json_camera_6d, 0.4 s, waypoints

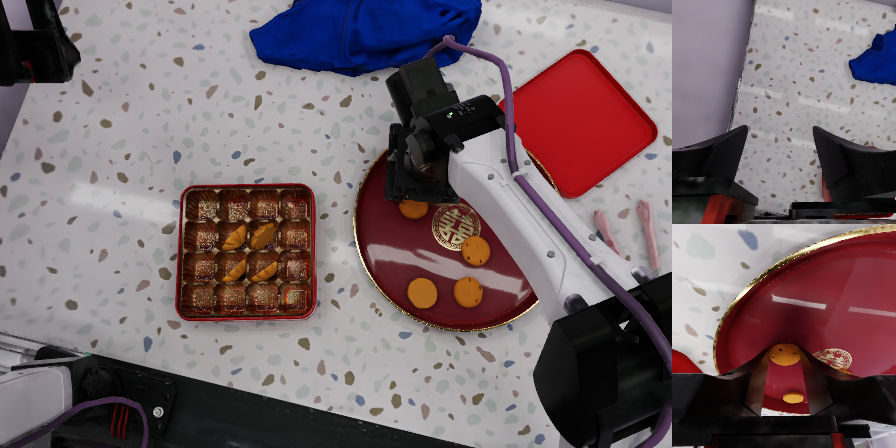R 114 -42 742, 1 4 100, 100 7 -1, 45. L -341 -193 567, 0 -53 85, 100 1 0, 89. Camera 735, 1 -21 -98
{"right": {"position": [0.114, -0.042, 0.742], "rotation": [0.068, -0.997, 0.036, 0.998, 0.068, -0.010], "gripper": 0.045}, "left": {"position": [-0.341, -0.193, 0.567], "rotation": [0.008, -0.847, -0.531, 1.000, 0.008, 0.002], "gripper": 0.089}}

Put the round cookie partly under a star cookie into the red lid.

{"right": {"position": [0.127, -0.050, 0.710], "rotation": [0.066, -0.997, 0.047, 0.998, 0.066, -0.013], "gripper": 0.031}, "left": {"position": [-0.341, -0.193, 0.567], "rotation": [0.008, -0.847, -0.531, 1.000, 0.008, 0.002], "gripper": 0.089}}
